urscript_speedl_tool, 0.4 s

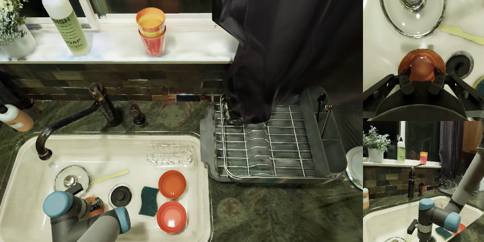R -372 1009 92, 0 100 0, 82 0 57, 66. Camera 823, 0 89 45, 100 1 0

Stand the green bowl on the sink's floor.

speedl(in_tool([-0.001, 0.000, -0.071, 0.00, 0.01, 0.00]), a=5)
rq_move(176)
